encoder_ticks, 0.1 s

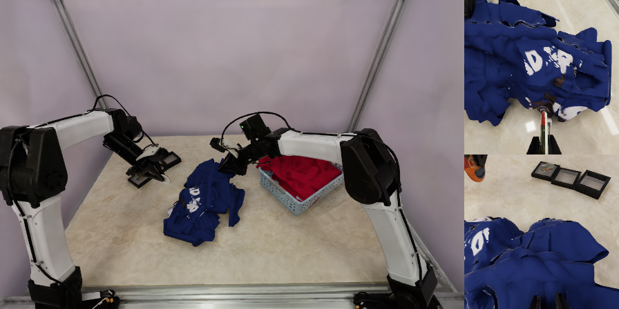R joints 39 129 105 -23 -32 -27, 390 42 125, 11 78 -62, 98 -18 -4, 11. L joints -8 115 95 -78 43 102, 334 234 147, -19 -66 -73, -95 30 -2, 4. Camera -166 -3 662, 76 1 -65, 0 -100 -2
2493,3520,3247,1787,1689,1742,11,1960,3351,3133,1158,2541,3209,4

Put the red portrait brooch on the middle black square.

2506,3593,3309,1672,1807,1725,45,1975,3298,3132,1279,2441,3155,0
